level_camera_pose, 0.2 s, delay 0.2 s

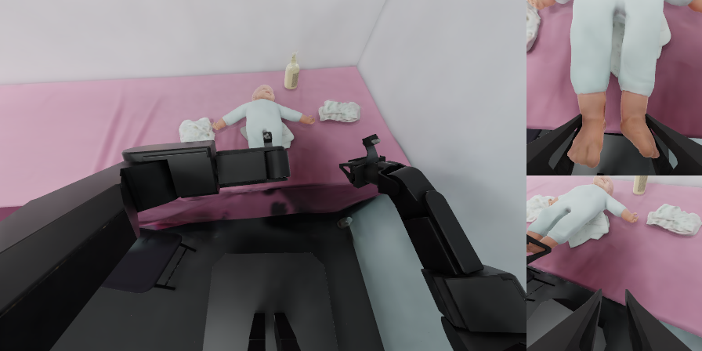R 271 455 299, -31 64 70, 92 1 40, 33. L 15 509 328, -7 83 56, 99 0 12, 79. Base. Camera 592, 0 87 49, 100 0 0
R568614325469564570592501540033 L504627332493583556599500512079 B500500500

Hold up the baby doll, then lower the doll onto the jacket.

R568614325469564570592500539034 L503630330492583554599501513041
